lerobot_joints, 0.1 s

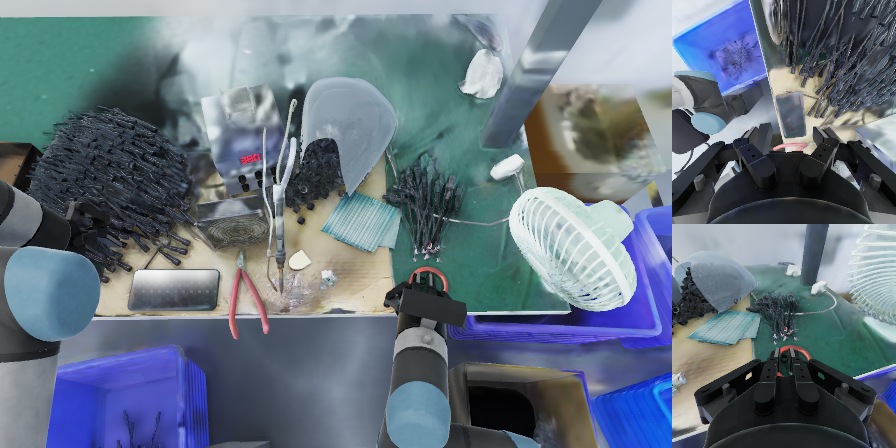R joints -190 -134 148 -159 -94 3, 359 -197 31, 79 -21 -57, -26 -97 0, 13. L joints -184 -108 90 -71 -100 -84, 343 315 156, -4 -17 -98, 98 -17 -1, 85. Camera 142 -37 748, 42 0 -91, -1 -100 0
{"right_j1.pos": -190.1, "right_j2.pos": -133.8, "right_j3.pos": 148.0, "right_j4.pos": -159.1, "right_j5.pos": -94.1, "right_j6.pos": 2.8, "right_grip.pos": 16, "left_j1.pos": -184.3, "left_j2.pos": -108.0, "left_j3.pos": 90.4, "left_j4.pos": -71.0, "left_j5.pos": -100.2, "left_j6.pos": -84.3, "left_grip.pos": 100}

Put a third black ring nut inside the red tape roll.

{"right_j1.pos": -190.5, "right_j2.pos": -133.9, "right_j3.pos": 148.7, "right_j4.pos": -159.7, "right_j5.pos": -93.7, "right_j6.pos": 2.6, "right_grip.pos": 33, "left_j1.pos": -184.3, "left_j2.pos": -108.0, "left_j3.pos": 90.4, "left_j4.pos": -71.0, "left_j5.pos": -100.2, "left_j6.pos": -84.3, "left_grip.pos": 100}
